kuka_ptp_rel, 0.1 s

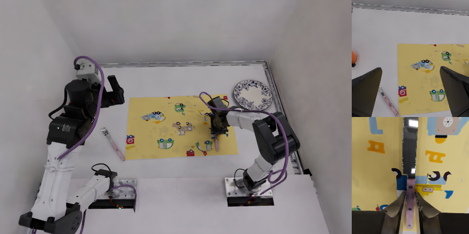R joints 25 96 48 -26 6 23, 268 -188 17, 30 1 -95, 2 -100 0, 13. L joints -12 53 75 -43 -8 -13, 279 257 375, 93 -7 -37, -1 -99 16, 91. Camera -159 16 960, 49 0 -87, -2 -100 -1

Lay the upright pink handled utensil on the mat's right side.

R: PTP_REL {A1 -0.04, A2 -0.12, A3 -0.05, A4 0.03, A5 -0.05, A6 -0.03}
R: GRIP(41.9)
